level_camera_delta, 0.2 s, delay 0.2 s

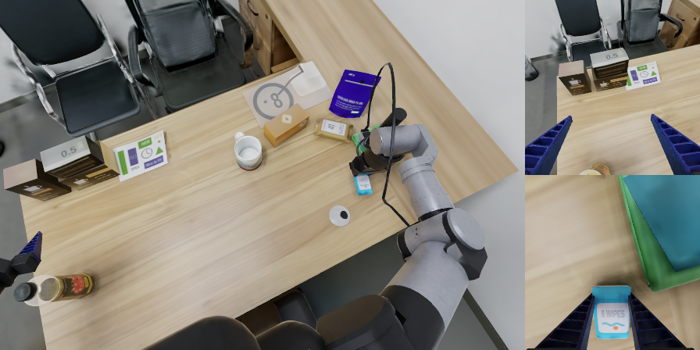R 341 875 311, -1 100 9, 99 0 11, 43. L -527 563 55, -17 56 81, 98 1 19, 103. Camera 892, -1 94 33, 100 1 0

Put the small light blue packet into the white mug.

R477452505500500500489
